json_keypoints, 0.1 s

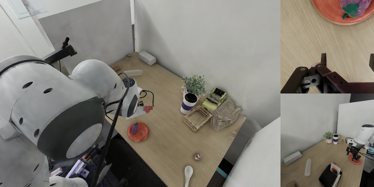R 509 112 90, 11 5 -99, -88 46 -7, 71. Camera 212 -241 868, 45 43 -78, 70 -72 0
{"arm": {"points": [496.2, 105.1, 208.6, 549.4, 90.5, 92.8, 469.5, 132.6, 86.2]}}

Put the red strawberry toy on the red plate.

{"arm": {"points": [543.1, 127.6, 202.7, 593.1, 136.3, 84.9, 505.4, 158.9, 84.2]}}
